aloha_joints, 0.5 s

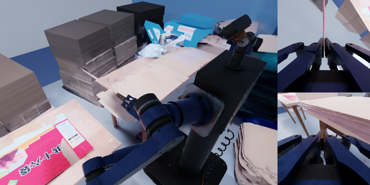R joints -76 32 -132 -66 48 108, 246 -202 39, 61 62 -50, 71 -70 0, 0. L joints 74 56 -126 83 113 40, 340 310 327, 98 10 17, 2 80 -60, 2. Camera -173 690 887, 53 -55 -65, -71 -70 0
[1.298, 0.978, -2.195, 1.454, 1.981, 0.701, 0.02, -1.323, 0.558, -2.311, -1.149, 0.834, 1.881, 0.00]

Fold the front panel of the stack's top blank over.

[1.404, 0.935, -2.340, 1.656, 1.871, 1.423, 0.00, -1.323, 0.558, -2.311, -1.149, 0.834, 1.881, 0.00]
